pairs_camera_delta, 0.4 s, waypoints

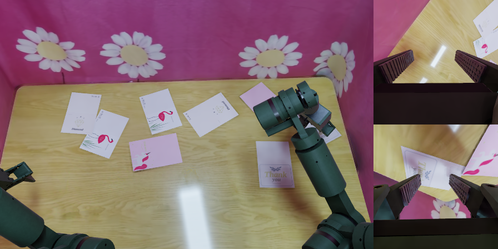R 364 -11 1012, 36 14 92, -69 -62 37, 61. L -415 164 850, -2 22 98, 74 -65 16, 85. Camera 929, 0 -46 -89

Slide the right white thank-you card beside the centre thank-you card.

R: position x=+18 y=-9 z=+1 rotation rx=+4.4 ry=+5.5 rz=+6.2 grip=-1
